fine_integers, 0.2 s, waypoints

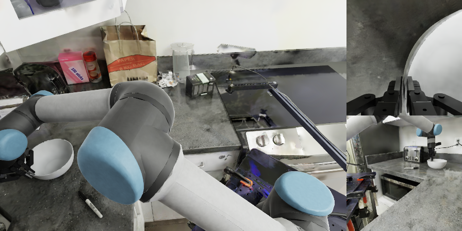R 737 365 64, 2 -20 -98, 13 -97 20, 4. Camera 77 386 723, 46 -58 -67, -78 -62 0
73668,36526,6434,29346,1983,131,436

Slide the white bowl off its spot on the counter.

73626,36949,6437,29352,1984,136,4049
